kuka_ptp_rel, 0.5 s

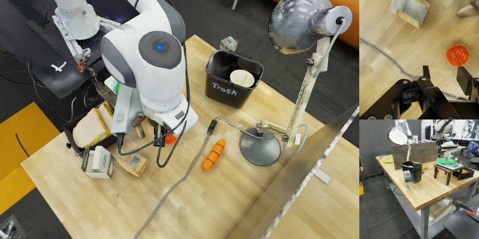R joints -32 38 23 -87 -20 119 -43, 675 -173 191, -5 -5 -100, -63 78 -1, 42. Camera 892 -335 805, -31 34 -89, 74 67 0

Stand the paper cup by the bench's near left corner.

PTP_REL {A1 -1.71, A2 -1.86, A3 5.45, A4 -4.03, A5 3.32, A6 2.76, A7 -10.27}
